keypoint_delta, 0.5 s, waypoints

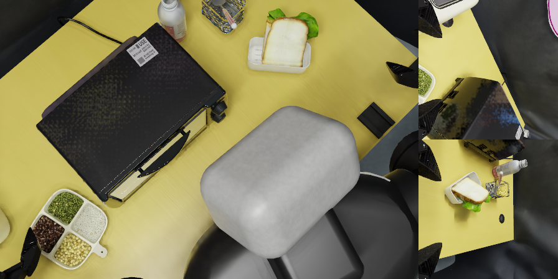R 401 943 385, -62 58 53, 67 4 74, 92. L -399 937 7, -4 57 82, 100 -1 5, 92. Camera 1173, 0 98 19, 100 0 0

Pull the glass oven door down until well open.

L513507504514490498514502506
